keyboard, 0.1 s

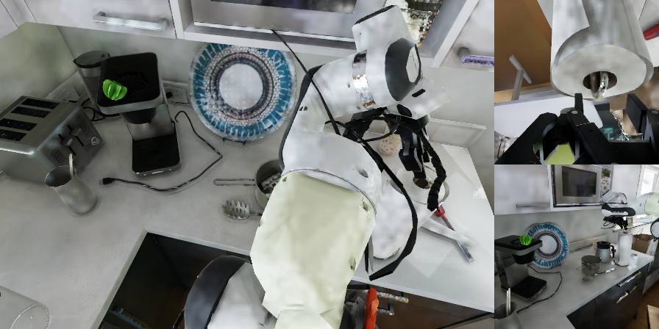R 389 462 377, 51 80 -31, 51 1 86, 48. Camera 798, 0 77 64, 100 0 0

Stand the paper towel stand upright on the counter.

> d3 f5 s2 x1
